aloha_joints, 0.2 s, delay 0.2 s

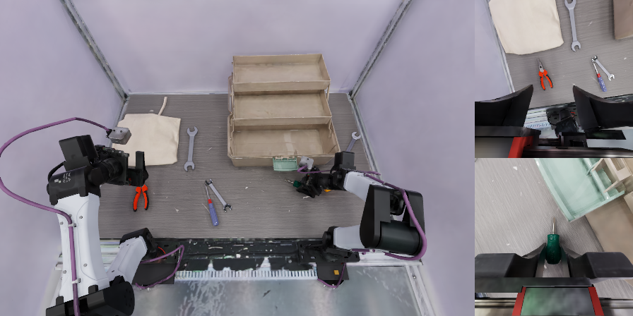R joints -11 81 29 -21 -49 -67, 242 -244 19, 33 70 -63, 90 -43 -2, 33. L joints 18 51 60 -61 18 22, 210 334 217, 65 -11 -75, -17 -99 0, 90. Camera -112 -5 864, 49 1 -87, 0 -100 -1
[0.315, 0.887, 1.048, -1.066, 0.308, 0.378, 1.00, -0.193, 1.416, 0.506, -0.362, -0.846, -1.166, 0.37]

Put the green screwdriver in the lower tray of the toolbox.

[0.315, 0.887, 1.048, -1.066, 0.308, 0.378, 1.00, -0.259, 1.170, 0.704, -0.874, -0.848, -1.287, 0.00]
